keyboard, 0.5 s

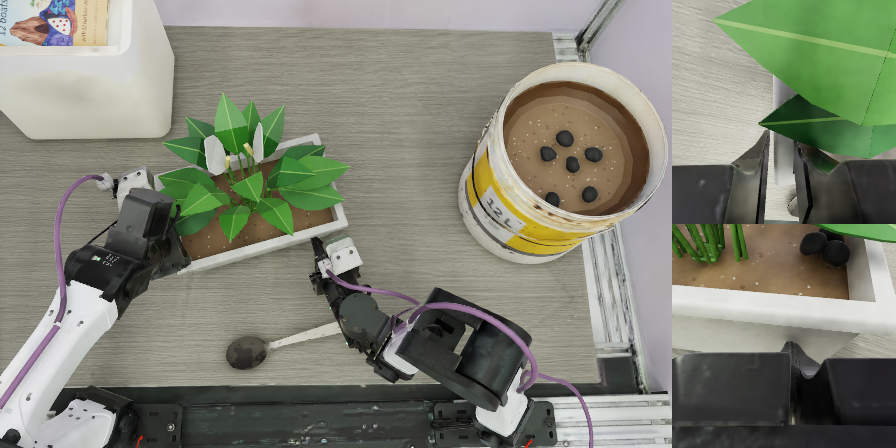R 8 989 294, -41 9 91, 91 0 41, 0. L -217 948 261, 2 86 51, 94 -19 30, 15. Camera 1054, 4 95 31, 100 -4 0

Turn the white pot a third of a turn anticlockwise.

R> d4 r1 s9 L> a1 r1 w5 z29
